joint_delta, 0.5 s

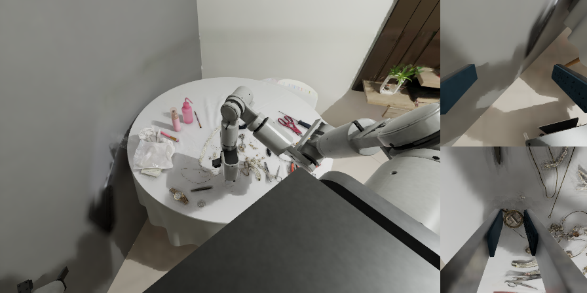R joints -61 67 73 -100 33 120 -34, 391 -352 44, 0 0 -100, 84 -55 0, 25. L joints -80 -92 115 -98 19 45 -18, 502 304 -61, 70 -15 -69, -20 -98 1, 94. Torso joints 238. Base. Head -38 47. Camera 47 -38 719, 53 -43 -73, -63 -78 0

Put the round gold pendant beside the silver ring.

R462565427413468535696493 B500500500 E500500
